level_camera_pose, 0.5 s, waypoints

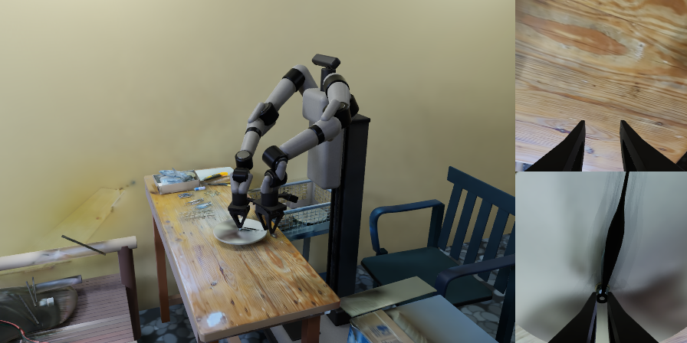R -67 788 1573, 0 100 1, -22 1 -98, 8. L 38 697 1361, 0 100 -2, 61 -1 -79, 28. Camera 839, 0 34 94, 100 0 0
R483697643500600501478501402008 L509674590500600498561499421028

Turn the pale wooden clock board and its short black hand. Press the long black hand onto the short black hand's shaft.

R484699643500600500478500402002 L509674590500600498561499421029
